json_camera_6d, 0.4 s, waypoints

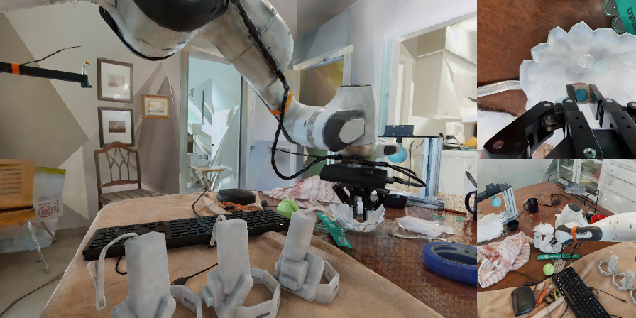R 331 152 647, 21 92 33, -74 -7 67, 20. Camera 228, 3 -100 -7
{"arm": {"position": [0.331, 0.152, 0.647], "rotation": [-0.643, 0.387, -0.661, -0.736, -0.073, 0.673], "gripper": 0.020}}

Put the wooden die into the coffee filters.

{"arm": {"position": [0.335, 0.156, 0.658], "rotation": [-0.635, 0.410, -0.654, -0.737, -0.067, 0.673], "gripper": 0.034}}
